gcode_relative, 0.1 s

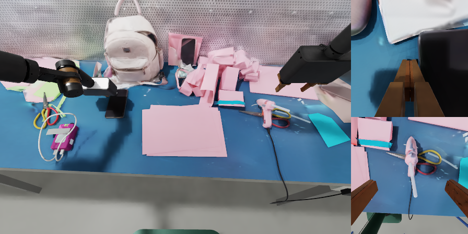R 609 -356 207, 20 0 -98, 2 -100 0, 72. L 749 321 20, 43 -1 -90, -1 -100 0, 0. Base. Head 0 57. Camera 237 1 586, 57 1 -82, 1 -100 0

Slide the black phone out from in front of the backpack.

T2 G91 G1 X-3.7 Y-3.9 Z-0.4 A0.2 B0.0 C0.1 S0.0
